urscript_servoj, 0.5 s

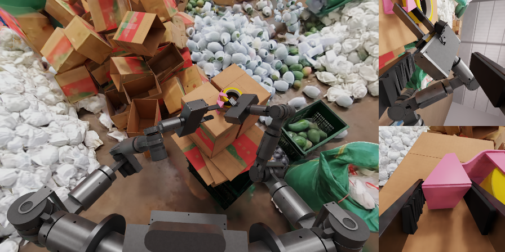R joints 151 -92 -74 -84 18 108 -40, 618 -139 1096, 46 65 -60, 82 -57 0, 40. L joints 20 99 -37 -93 -23 81 -124, 495 -85 1229, 53 -77 -35, 21 -29 93, 60. Camera -32 -8 2031, 49 2 -87, 6 -100 1
servoj([2.6340, -1.6041, -1.2982, -1.4741, 0.3092, 1.8784, -0.6936]) # right
rq_move(149) # right
servoj([0.3474, 1.7218, -0.6437, -1.6293, -0.3943, 1.4110, -2.1585]) # left
rq_move(97) # left

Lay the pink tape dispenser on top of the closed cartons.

servoj([2.6324, -1.6041, -1.2978, -1.4735, 0.3084, 1.8782, -0.6960]) # right
rq_move(104) # right
rq_move(96) # left
